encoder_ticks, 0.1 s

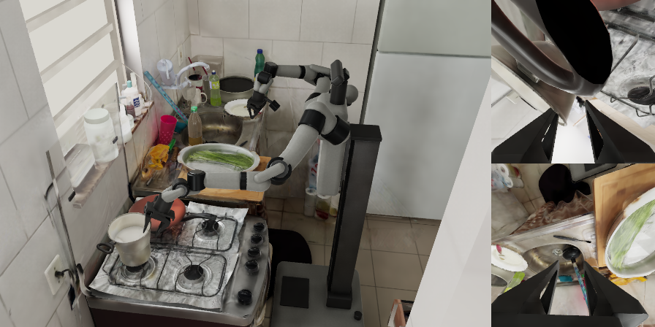R joints 34 95 73 -134 14 -46 -94, 348 -261 222, 20 -6 -98, 28 96 0, 41. L joints -39 40 -11 -65 -58 10 -65, 609 527 158, 38 41 -83, -86 -16 -48, 41. Camera 124 1577 1203, 12 -82 -56, -99 -14 0
2434,3131,2875,527,2212,1523,974,41,1602,2501,1927,1313,1382,2162,1311,41

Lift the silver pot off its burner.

2429,3129,2878,535,2210,1522,967,42,1603,2498,1930,1317,1381,2159,1325,42
